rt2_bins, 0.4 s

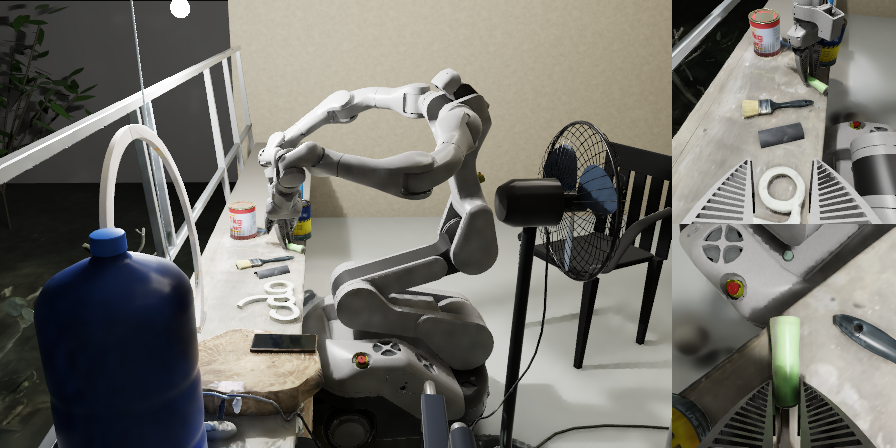R 504 -285 20, -13 12 -98, 68 73 0, 24. L 536 89 226, 9 -65 -75, -99 -14 -1, 58. Camera 558 1842 877, -11 -93 -34, -99 11 0

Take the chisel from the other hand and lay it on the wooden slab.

0 132 142 155 128 131 123 226 128 128 128 128 128 128 128
